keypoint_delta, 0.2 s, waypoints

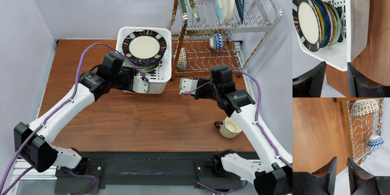R 242 742 465, -31 68 66, 12 -66 74, 20. L -76 723 496, 48 68 55, -9 66 -74, 40. Camera 971, 1 88 48, 100 -1 0

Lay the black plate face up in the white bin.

R500501500500502497502496504 L499498501503496504502501496
